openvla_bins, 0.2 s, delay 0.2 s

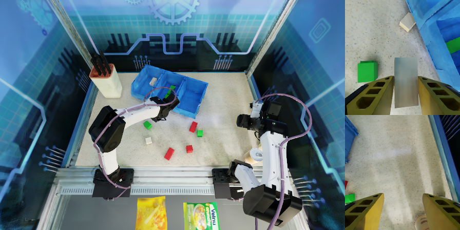R 375 34 755, 11 -6 99, 98 17 -9, 61. L -93 -7 883, -25 3 97, 71 -68 21, 33. Camera 847, 0 -50 -87

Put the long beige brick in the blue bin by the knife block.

128 128 128 128 128 128 159 111 97 124 125 143 164 0
